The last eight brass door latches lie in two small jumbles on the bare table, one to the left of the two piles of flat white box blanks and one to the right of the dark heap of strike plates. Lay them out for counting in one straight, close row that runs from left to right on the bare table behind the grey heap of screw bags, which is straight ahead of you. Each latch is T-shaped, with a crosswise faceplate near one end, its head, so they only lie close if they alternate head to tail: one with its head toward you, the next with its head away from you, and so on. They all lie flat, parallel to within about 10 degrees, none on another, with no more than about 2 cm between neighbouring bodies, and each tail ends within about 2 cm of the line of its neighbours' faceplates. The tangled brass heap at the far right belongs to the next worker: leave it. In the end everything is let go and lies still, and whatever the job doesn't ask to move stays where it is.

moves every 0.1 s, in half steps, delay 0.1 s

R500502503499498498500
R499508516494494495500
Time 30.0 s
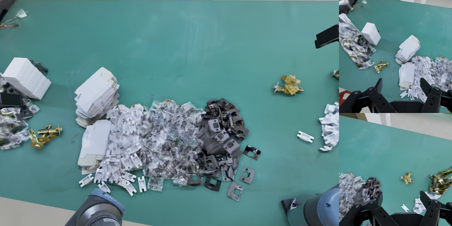C560 R590616359492588547599500517088 L377616325493588546599501512088

R498520531486488491500
R498534554476482485500
R502552576468474481500
R506574598460468480500
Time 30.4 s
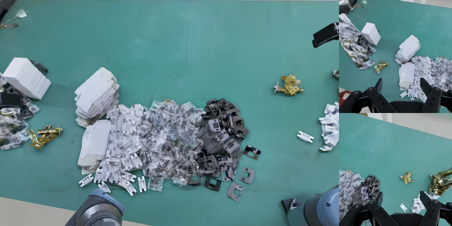C560 R590618362493591542598497521088 L377616325493588546599501512088

R515596616451460482500
R527620632445456487500
R542644642440452493500
R557668645438450501500
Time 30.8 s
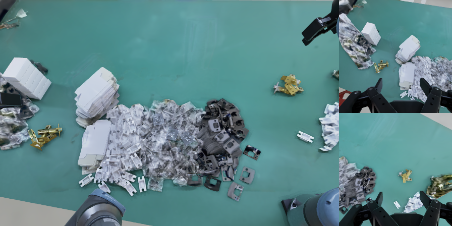C560 R591628375496597523593495537088 L377616325493588546599501512088

R572688641439450509500
R584704632440452517500
R569662595456466515500
R575666583458468521500
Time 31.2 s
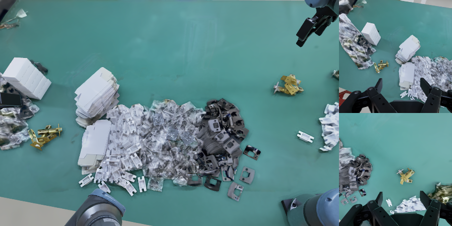C560 R599649393492600496583508555088 L377616325493588546599501512088

R579668571464472525500
R581674564464474529500
R581670554469476528500
R571648541473480528500
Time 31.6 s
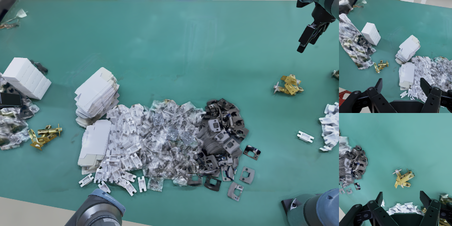C560 R609672403483596477573528563088 L377616325493588546599501512088

R556614528481486522500
R538576517488492514500
R522544509494496509500
R511524504496498505500
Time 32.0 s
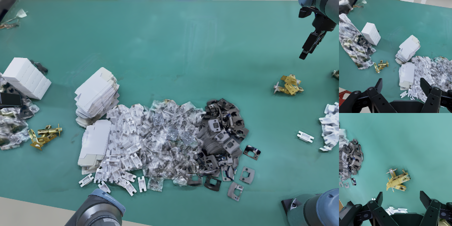C560 R615685406477592469567538564088 L377616325493588546599501512088

R505512504
R501506502
R501504502
hold
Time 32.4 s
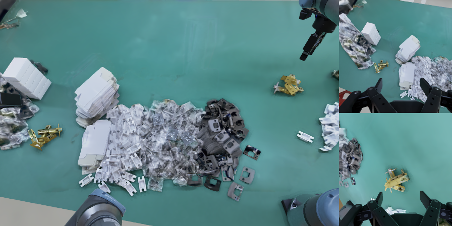C560 R616686406476592468566540564088 L377616325493588546599501512088

hold
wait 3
L498500501499500498500
L489500506494498495500
L478502511489494488500
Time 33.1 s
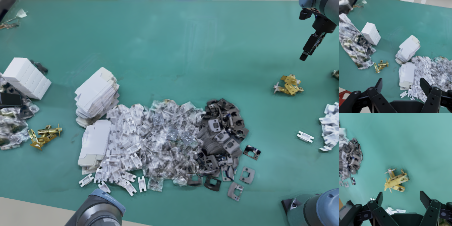C560 R616686406476592468566540564088 L377616325493588546599501512088

L463502520480488483500
L447508533472484476500
L433514543464480472500
L419526556456478468500
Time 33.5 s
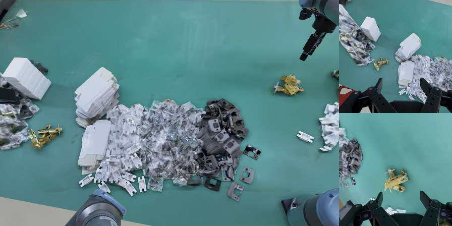C560 R616686406476592468566540564088 L373617327497592539599496517088

L408538567446476465500
L401556577439474466500
L395574587432472466500
L394594595427472470500
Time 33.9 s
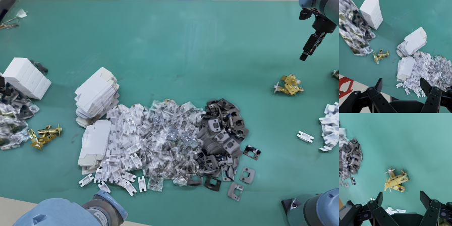C560 R616686406476592468566540564088 L361622336510598516594486530088

L397612600422474473500
L403632603420476477500
L410648603420480483500
L420660600420482487500
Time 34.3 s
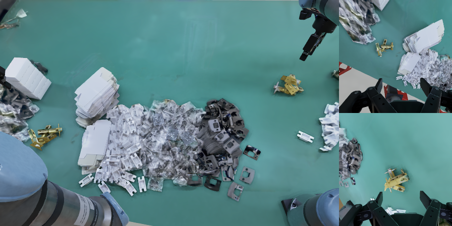C560 R616686406476592468566540564088 L350633346520597490589486543088

L433668593421486492500
L447672585426490495500
L457668575432494499500
L468658564438496501500
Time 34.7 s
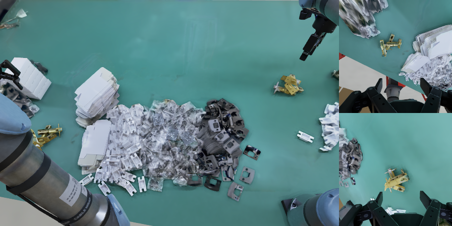C560 R616686406476592468566540564088 L341653358526588460586498552088

L476640551448498504500
L484616539458500504500
L490586527470502503500
L495556516481502502500
